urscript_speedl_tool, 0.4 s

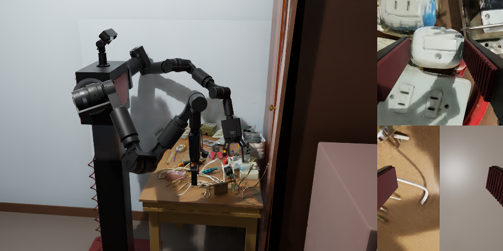R 29 734 1343, 1 100 0, -11 0 -99, 86. L 246 800 1661, 15 91 -40, -99 14 -5, 56. Camera 847, 0 34 94, 100 0 0

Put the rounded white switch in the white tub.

speedl(in_tool([0.000, 0.000, 0.000, 0.00, 0.00, 0.00]), a=5) # right
rq_move(0) # right
speedl(in_tool([0.012, 0.009, -0.023, 0.00, 0.00, 0.02]), a=5) # left
rq_move(209) # left
